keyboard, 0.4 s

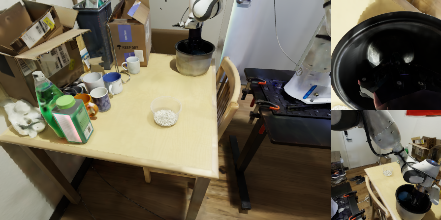R 175 501 1056, 3 100 -7, 96 -1 29, 14. Camera 590, 0 68 73, 100 0 0

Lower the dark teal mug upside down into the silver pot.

> a5 f16 w14 x14
